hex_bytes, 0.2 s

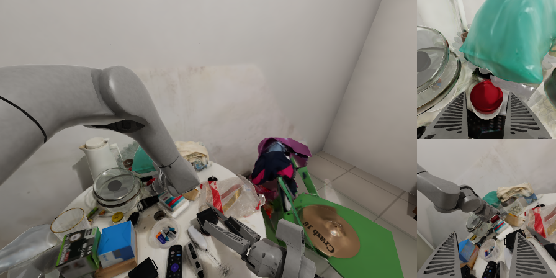R 33 459 306, -73 13 67, 59 61 53, 119. L -252 578 588, -53 64 56, 73 0 69, 88. Base. Camera 642, 0 50 87, 100 1 0

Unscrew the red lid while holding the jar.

8008008008008008000267F580286D800800800460800800800
